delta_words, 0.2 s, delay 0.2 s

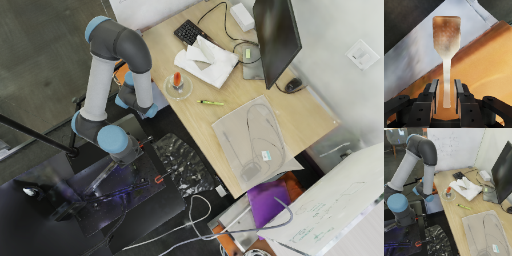R -310 1347 725, -4 92 39, -99 -9 11, 17. Camera 1309, 0 95 31, 100 0 0

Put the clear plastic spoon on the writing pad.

R right 55 up 70 near 79 tipnear 5 tipleft 7 close 17
